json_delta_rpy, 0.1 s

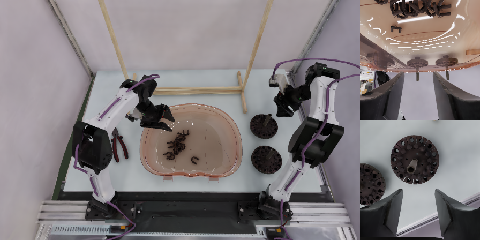R 372 -396 182, 24 45 -86, 86 -51 -2, 50. L 311 70 172, -8 -40 -92, 98 -21 1, 43. Camera -160 -7 976, 52 3 -85, 1 -100 -4

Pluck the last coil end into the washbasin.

{"done": true}
